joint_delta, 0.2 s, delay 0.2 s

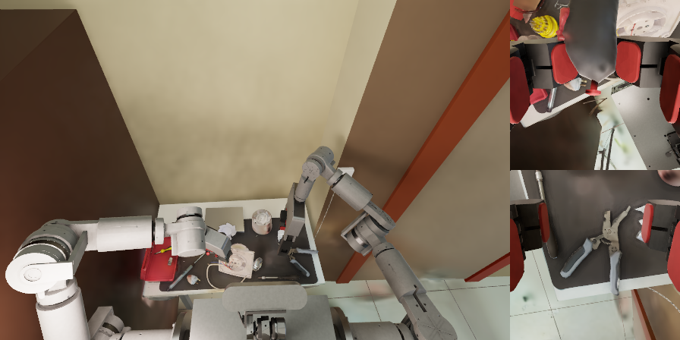R joints -11 97 -147 51 -115 104 -30, 444 -125 165, -3 12 -99, 99 -16 -5, 106. L joints 124 -90 18 96 47 72 -56, 365 169 239, 23 -1 -97, -48 -87 -10, 13. Camera -114 32 1259, 66 -3 -75, -3 -100 1

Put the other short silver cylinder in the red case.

R461460475465432443732500 L451480615609508401236491
